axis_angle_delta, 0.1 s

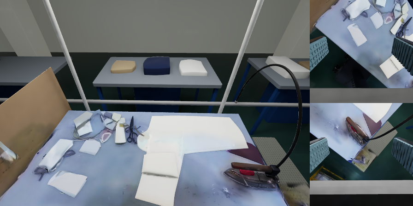R 355 -489 523, 32 1 -95, 61 -76 20, 84. L 357 500 521, 32 -1 -95, 64 -74 22, 84. Base. Head 0 39. Camera 107 -1 790, 78 0 -63, 0 -100 -1

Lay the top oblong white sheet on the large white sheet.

left position: 0.0 0.0 0.0
base: 0.9 -0.1 0.0
